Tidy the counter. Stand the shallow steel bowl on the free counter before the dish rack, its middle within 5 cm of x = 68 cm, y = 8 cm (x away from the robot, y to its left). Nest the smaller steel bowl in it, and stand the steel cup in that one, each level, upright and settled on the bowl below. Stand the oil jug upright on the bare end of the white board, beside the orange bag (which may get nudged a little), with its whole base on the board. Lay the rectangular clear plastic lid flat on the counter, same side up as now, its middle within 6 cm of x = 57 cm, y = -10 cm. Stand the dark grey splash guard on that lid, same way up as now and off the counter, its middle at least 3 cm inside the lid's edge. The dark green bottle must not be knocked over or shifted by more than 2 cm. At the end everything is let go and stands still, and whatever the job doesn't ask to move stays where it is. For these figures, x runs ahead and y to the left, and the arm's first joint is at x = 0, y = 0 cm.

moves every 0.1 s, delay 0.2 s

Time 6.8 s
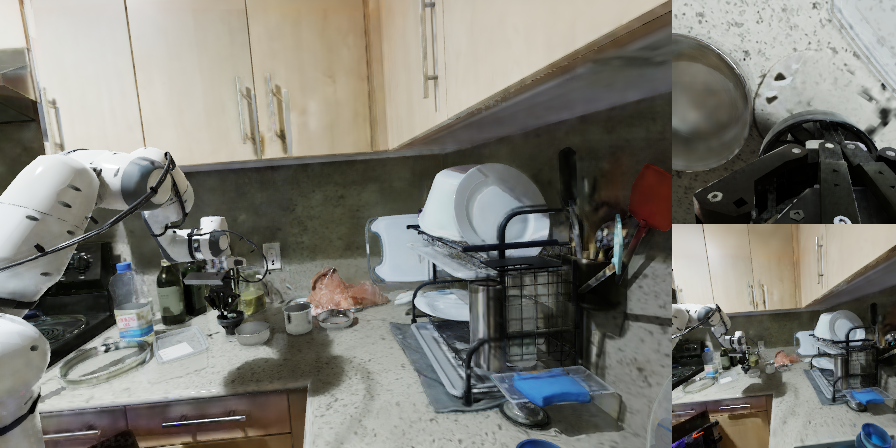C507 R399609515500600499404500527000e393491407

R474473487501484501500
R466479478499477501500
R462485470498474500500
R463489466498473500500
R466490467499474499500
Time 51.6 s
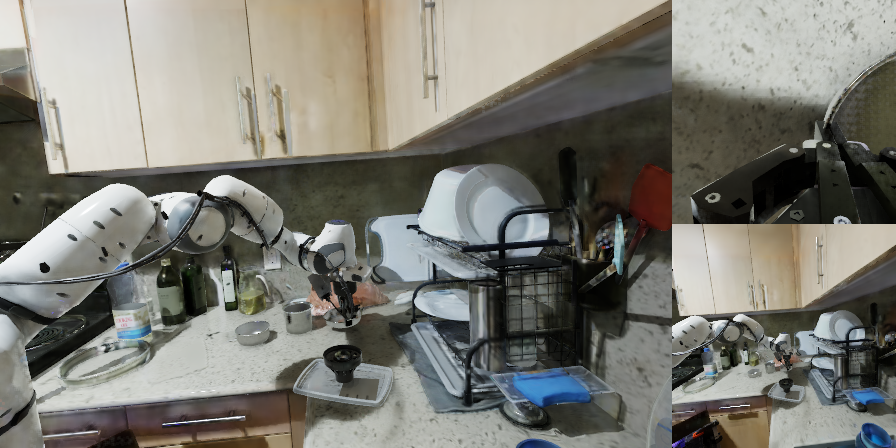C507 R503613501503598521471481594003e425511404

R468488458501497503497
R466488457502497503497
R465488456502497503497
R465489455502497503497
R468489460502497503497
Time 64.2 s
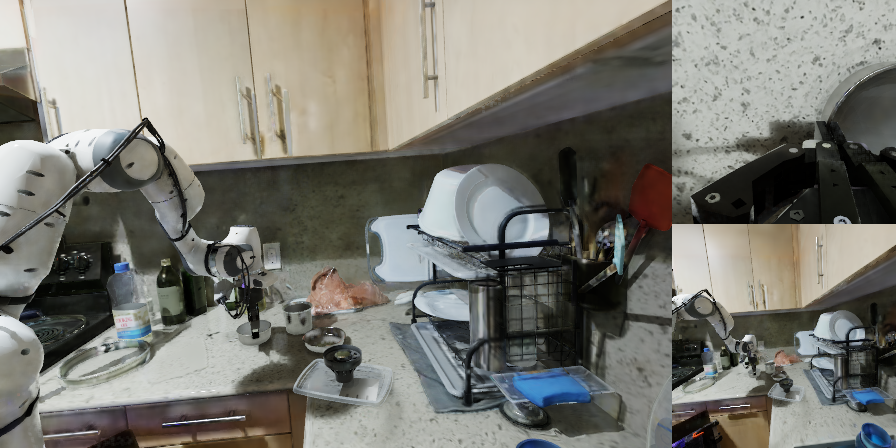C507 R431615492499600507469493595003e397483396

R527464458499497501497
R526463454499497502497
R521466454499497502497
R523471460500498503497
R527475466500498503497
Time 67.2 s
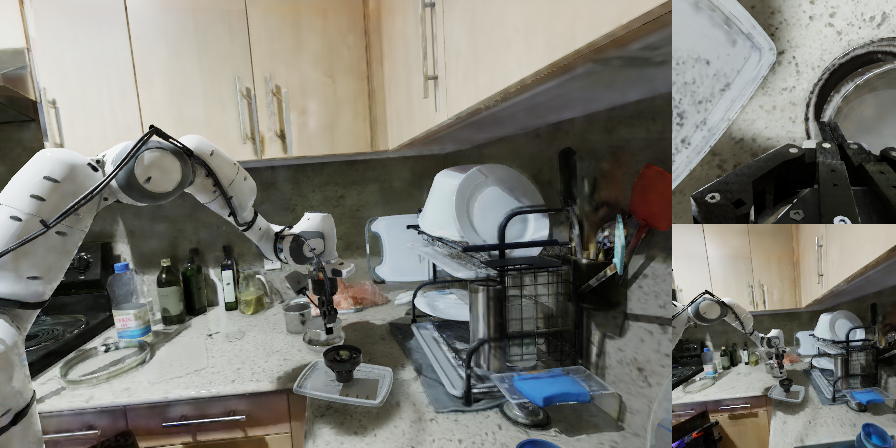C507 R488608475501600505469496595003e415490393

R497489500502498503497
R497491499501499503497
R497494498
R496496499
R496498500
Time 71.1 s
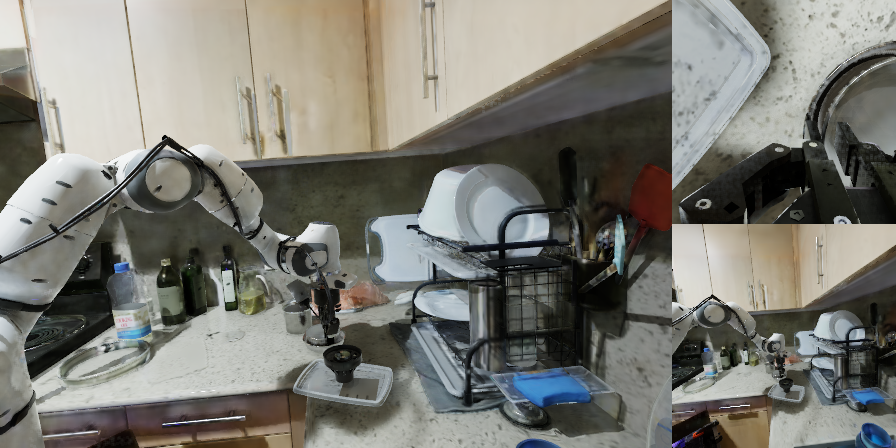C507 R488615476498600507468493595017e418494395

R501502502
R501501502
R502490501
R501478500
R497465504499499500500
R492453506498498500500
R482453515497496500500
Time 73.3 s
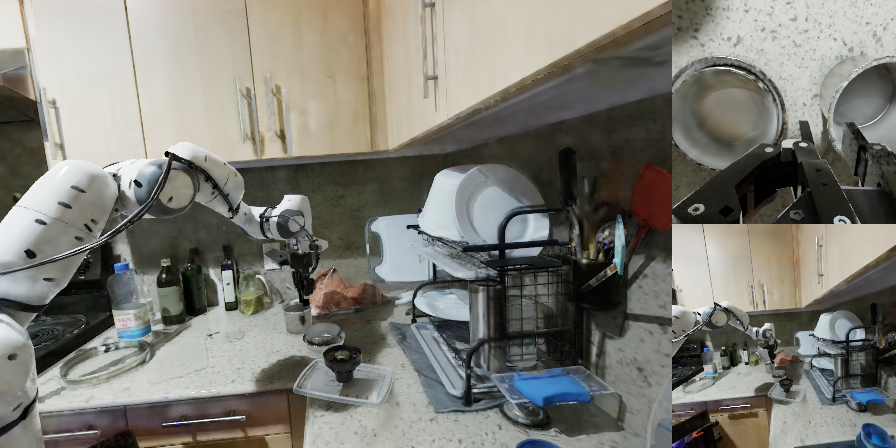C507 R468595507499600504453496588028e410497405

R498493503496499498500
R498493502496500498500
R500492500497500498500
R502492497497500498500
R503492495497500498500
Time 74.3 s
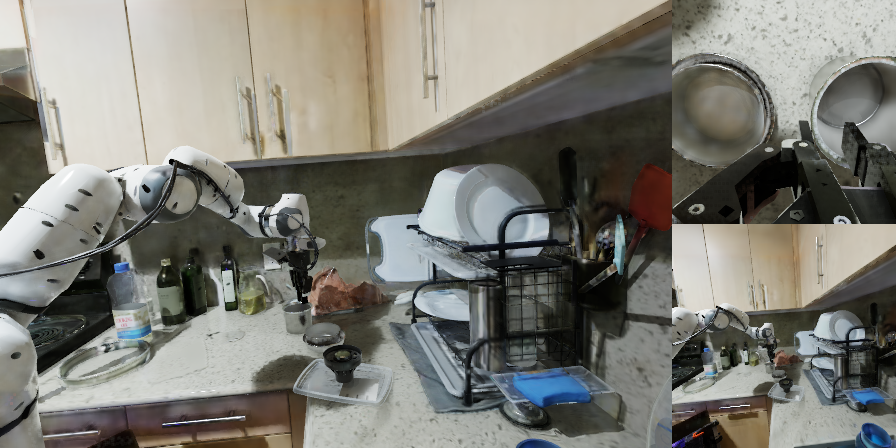C507 R467594509499600501451499587028e410499407

hold
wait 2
R499508500
R499517500
R499526501
R499533502
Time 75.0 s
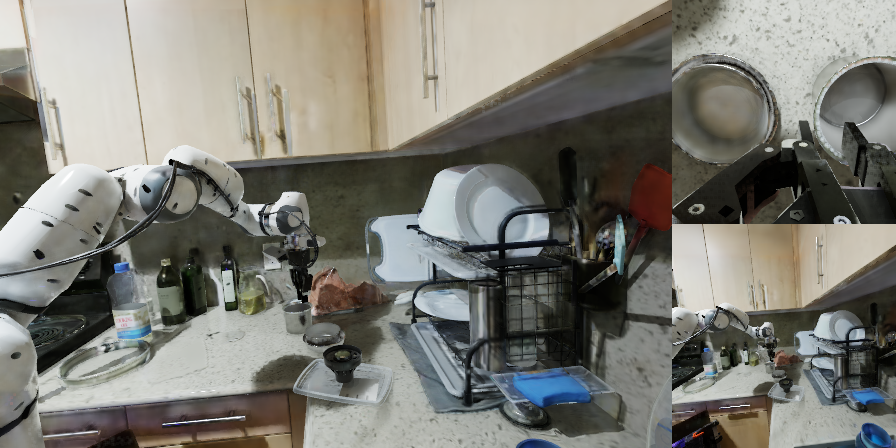C507 R467594509500600500451500587028e410500407

R500532503
R500528503
R500522503
R500517502
R500512502
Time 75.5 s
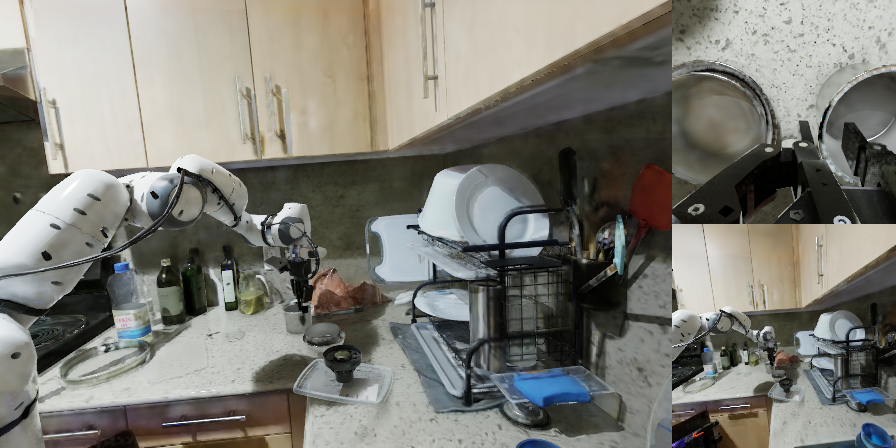C507 R467604509498600498451501587028e411503409

R500508502
R500505502502500498472
R500504501502500498472
R500504501502500498475
R500504501502500499485
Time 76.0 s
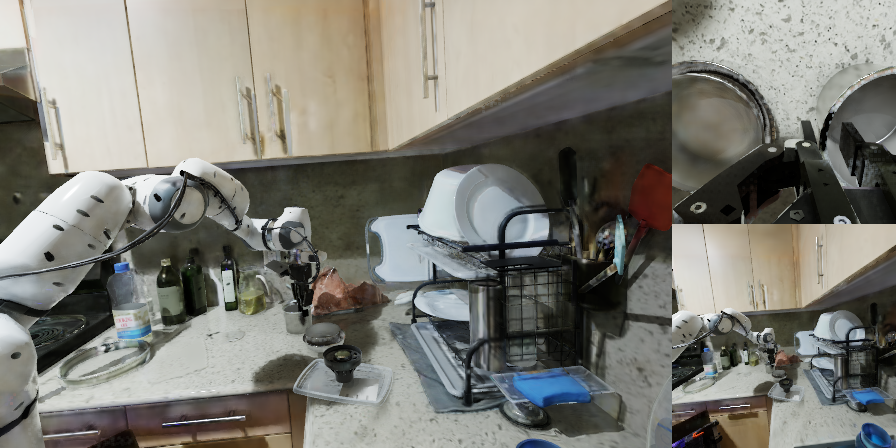C507 R467606509499600499452501587015e412504410

R499503500501500499494
R499504498
R499504497
R499504497
R499504497
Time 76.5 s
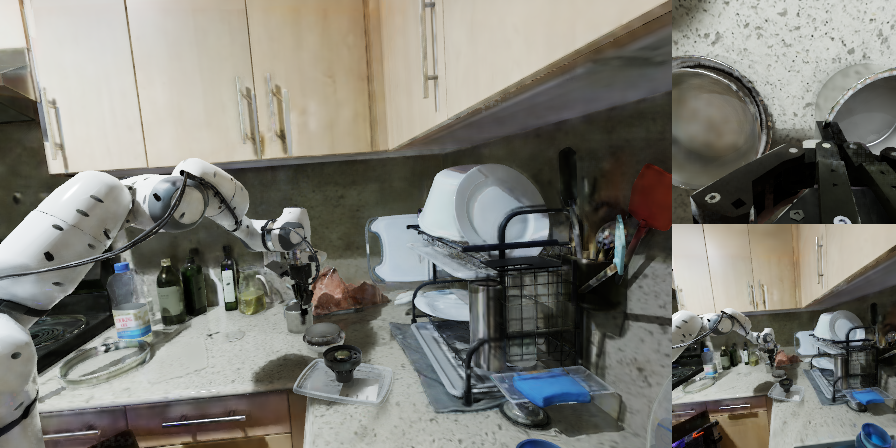C507 R467606510500600501451499587003e411503410

R499503497
R499503497
R499503497
R500499495
R502495494
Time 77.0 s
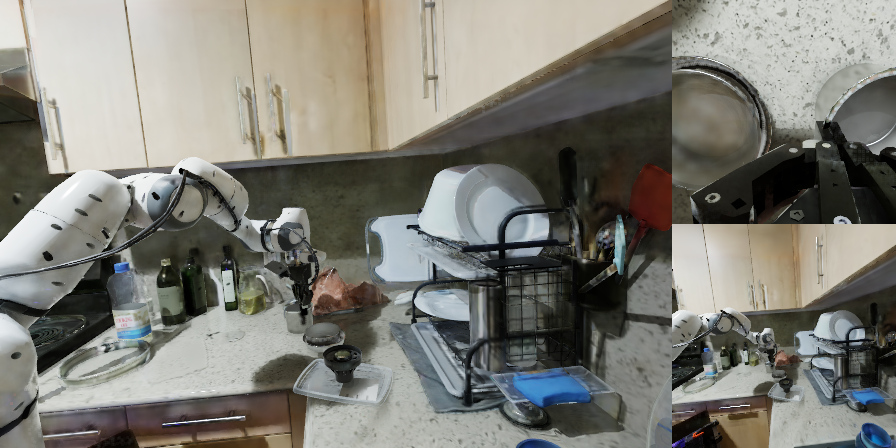C507 R467606510500600501452499588003e411503409

R504485490
R507475487
R511462482
R513450480
R514442478
R514440476
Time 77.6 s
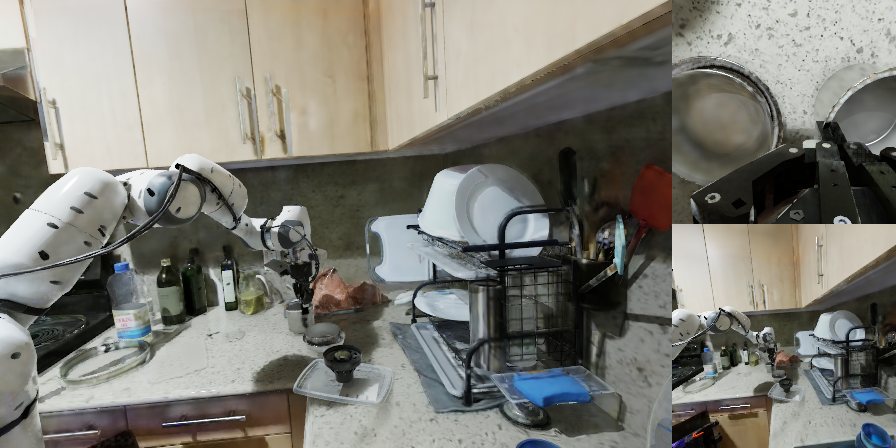C507 R469602507501600500453500588003e411500407

R518445469500498502497
R521451463501497502497
R524468458501497503497
R524482457502497504497
R521493459502497504497
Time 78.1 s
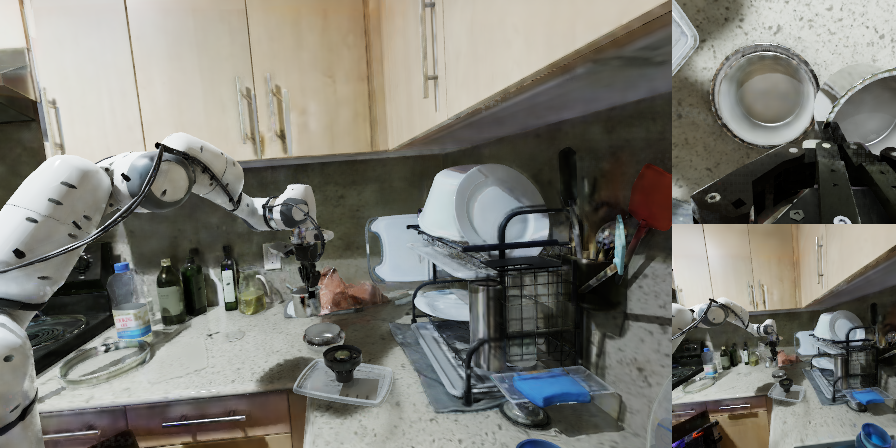C507 R478586496503600500454501589003e410493400

R513495474503497504497
R510496481504497503497
R508494486504497503497
R509494487505497503497
R510492488505497502497
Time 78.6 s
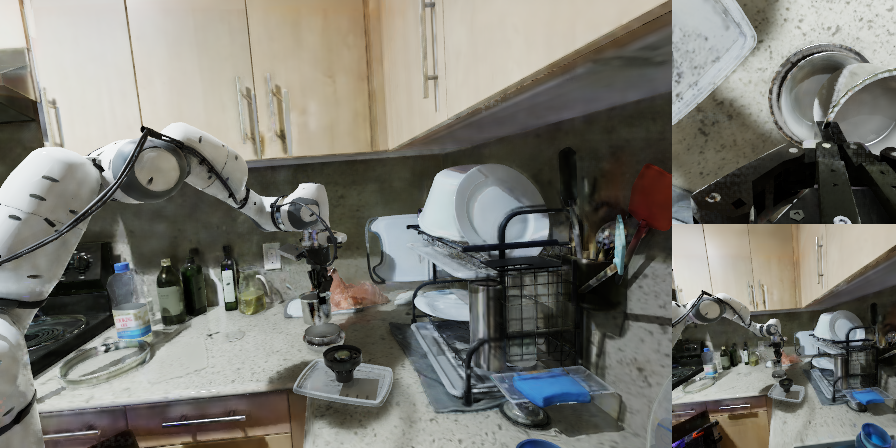C507 R485589483500600499454501589003e412489394

R509491490505497502497
R506489494504498502497
R503490499504498502497
R502492502504497502497
R501494503504497502497
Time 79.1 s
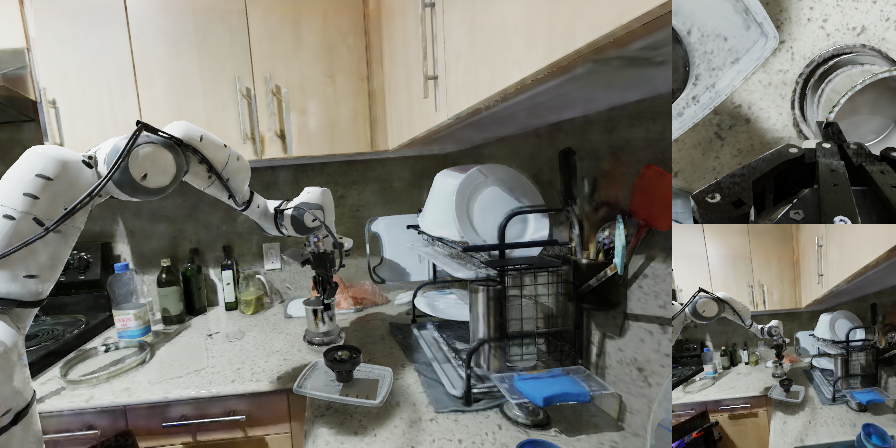C507 R488591478500600500454500589003e413488392

R502495503504497502497
R503496504504498502497
R503494504504498502497
R503492506504498501497
R503490507504497501497
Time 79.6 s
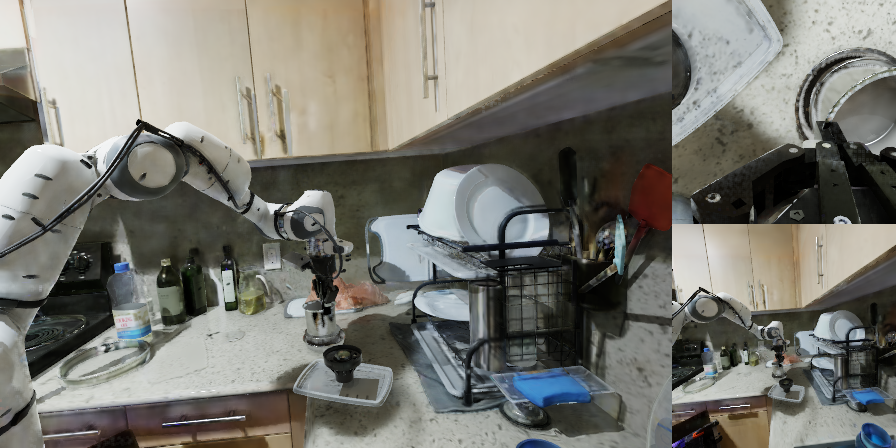C507 R488594477499600500454500589003e413488392

R503489507504497501497
R503488507504497502497
R503488507503498502497
R504488506503498501497
R504490505
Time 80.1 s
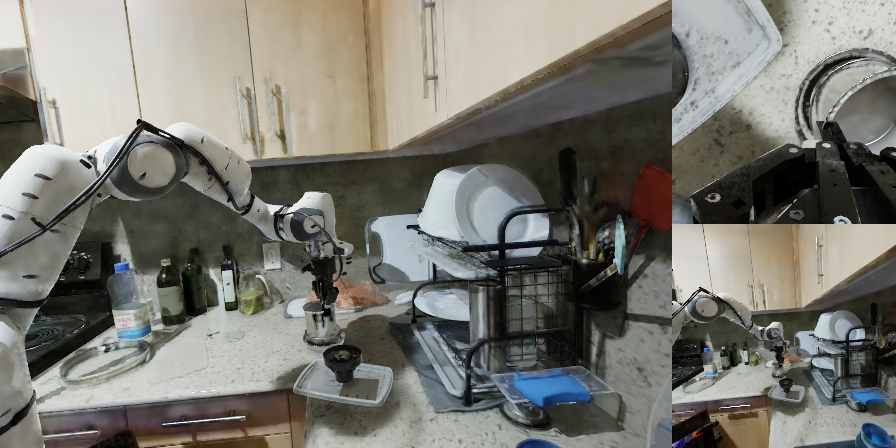C507 R488594477499600502453498588003e413488392

R502493503
R500497502
hold
R499501500
R499502500
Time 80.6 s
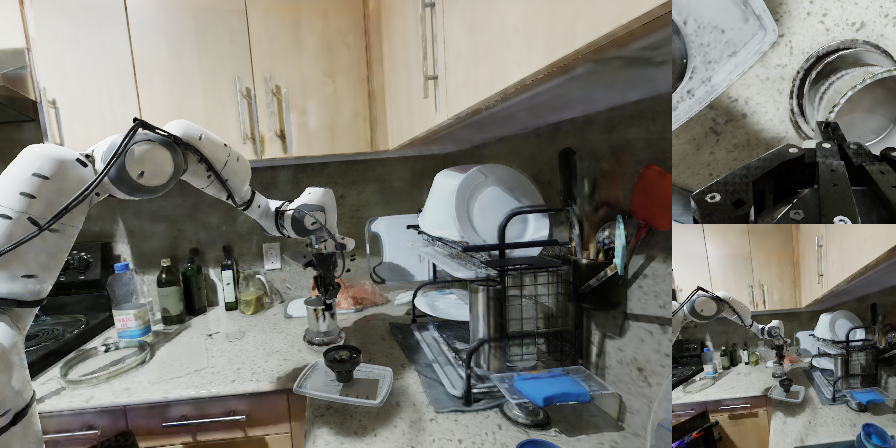C507 R489591478499600504452496587003e413487391

hold
hold
hold
R500502501
R501502501
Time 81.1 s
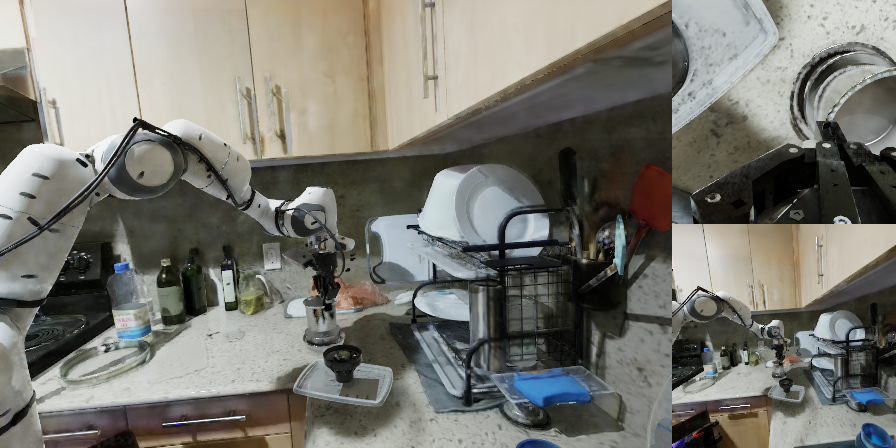C507 R488591478498600503451496587003e413487391

hold
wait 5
R501507501
R502516503
R504524505
R506529507
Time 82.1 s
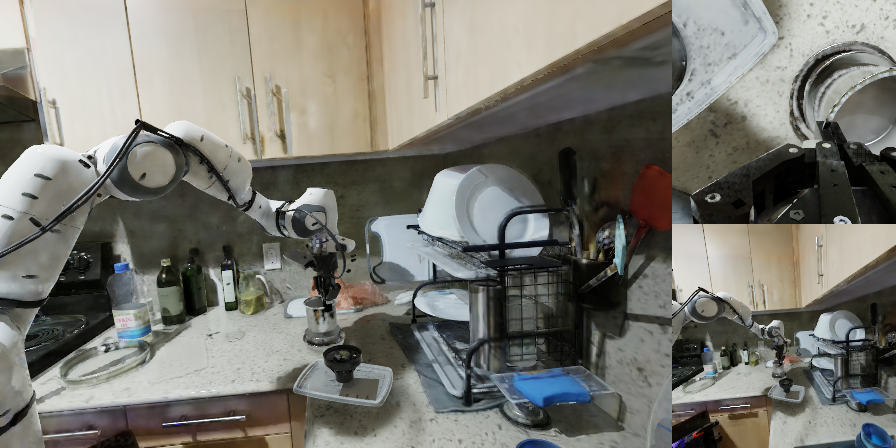C507 R488593478498600503452496587003e414489392

R507527508
R507524507
R505517505
R503512503
R502509502
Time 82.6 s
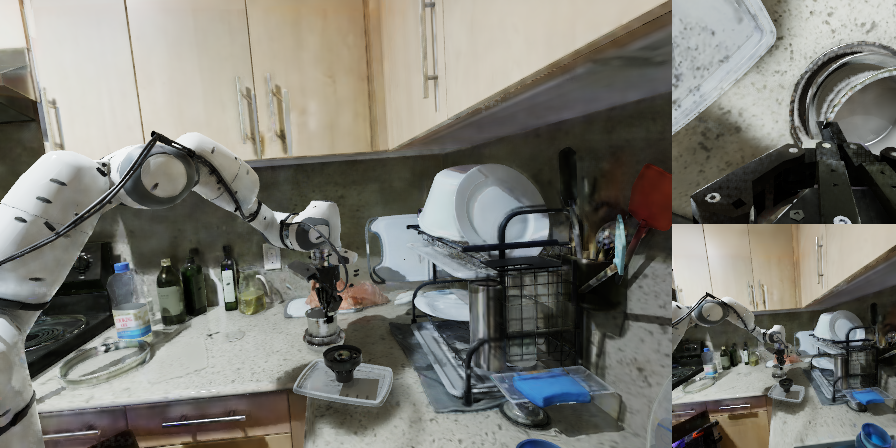C507 R489602479497600502452496588003e416492394

R501509500
R501507500
R501505500
R501504500501500498519
R501504500501500498519
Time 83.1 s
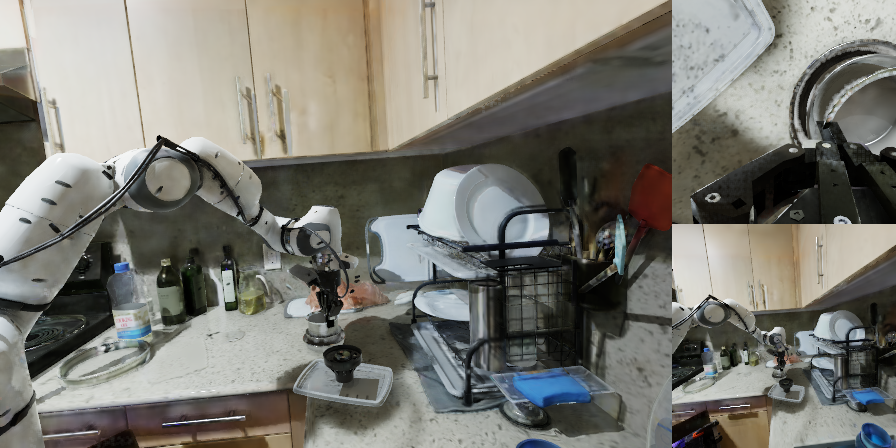C507 R489604479497600503452496588003e417493395

R501504500501500498517
R501504499501500498508
R500504498
R499503497
R498501497
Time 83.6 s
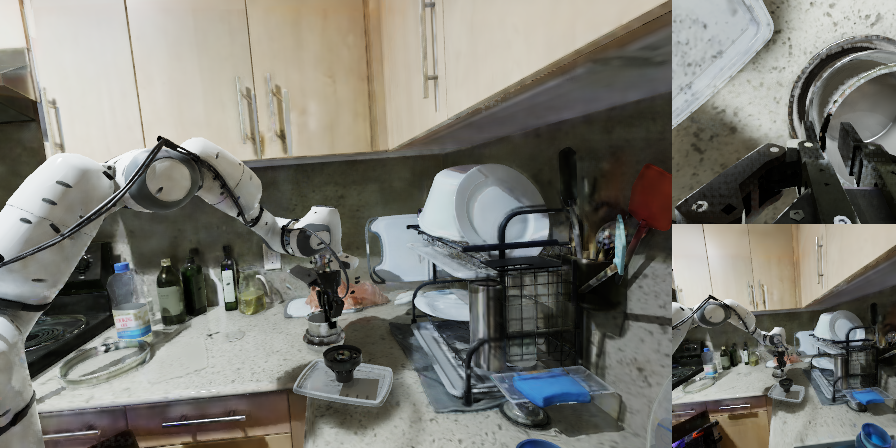C507 R490605480498600504452496588022e417493395

R499499497
R499498498
R499497498
R499497498
R500484497
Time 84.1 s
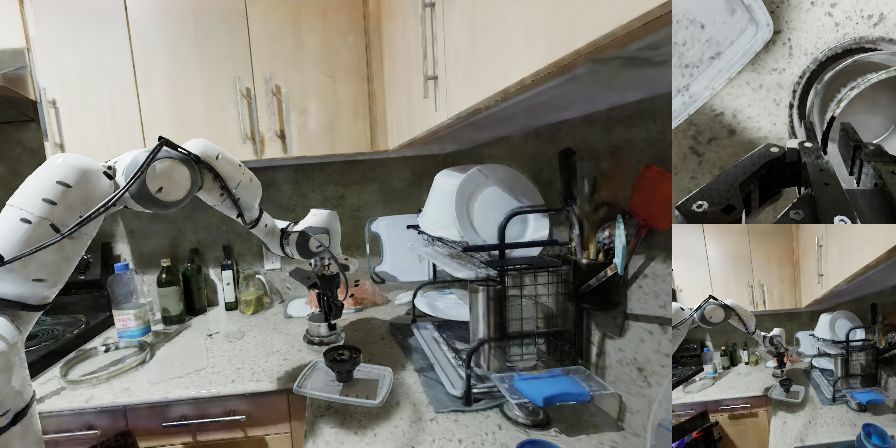C507 R490606480498600504452496587022e417493395

R500471497
R492460505501497499500
R483455511502494499500
R472464520504490498500
R464475525506487497500
R461486528507485497500
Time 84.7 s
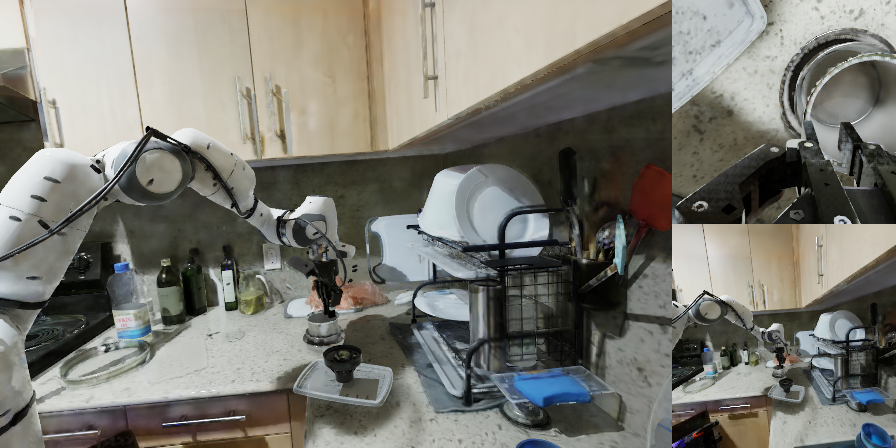C507 R488594484501600508449494586022e413489393

R471494520505488497500
R473495520506488497540
R473494523507488497540
R470492528508486496540
R475493521506489497540
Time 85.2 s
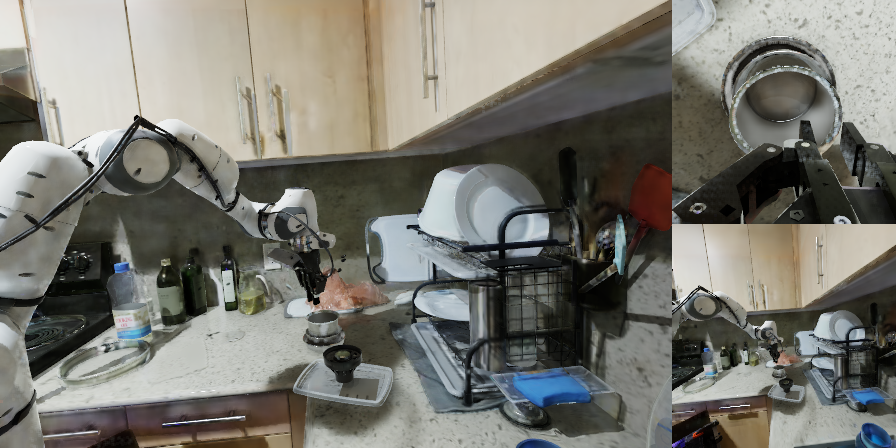C507 R476589494504599516436490576034e408485392

R473492523506489497540
R473491525507488497535
R469490529509486496526
R476493522507489498517
R474493523507489498508
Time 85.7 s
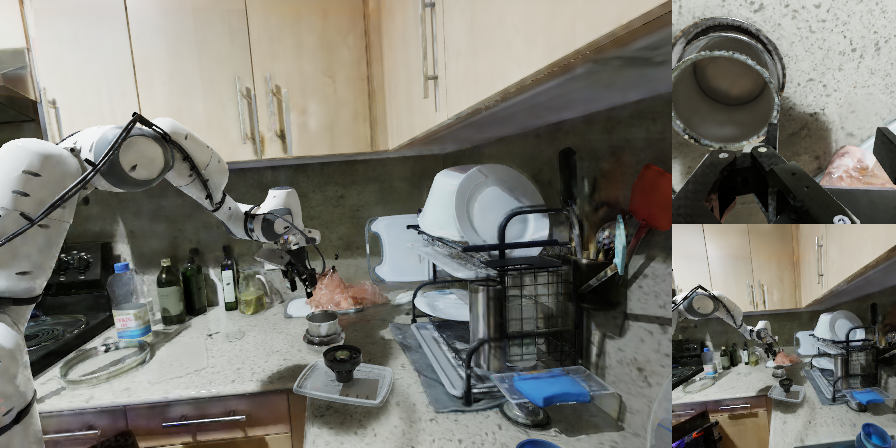C507 R466586504506596526425488565079e405483391

R473492525507488497500
R468490531509486497500
R474492524507489498500
R474492525507489498500
R474492526508488498500
